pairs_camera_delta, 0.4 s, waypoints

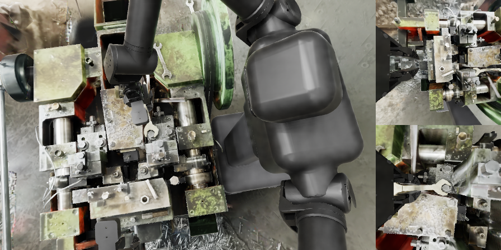R -167 -65 971, 6 30 95, -96 27 -2, 18. L -169 337 712, -1 3 100, 100 -7 1, 26. Camera 913, 0 -24 -97

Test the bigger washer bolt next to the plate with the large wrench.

R: position x=+8 y=+0 z=+1 rotation rx=+0.1 ry=+0.9 rz=+1.8 grip=-18 | L: position x=+0 y=+0 z=+0 rotation rx=+0.0 ry=-0.1 rz=-0.1 grip=+1
